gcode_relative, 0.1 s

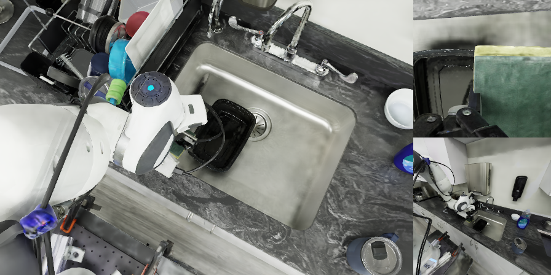R 455 -19 67, 6 -1 -100, 7 100 0, 66. Camera 255 -222 943, 26 15 -95, 48 -88 0

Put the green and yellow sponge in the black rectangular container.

G91 G1 X7.3 Y-4.1 Z-0.2 A0.0 B0.0 C0.0 S26.9
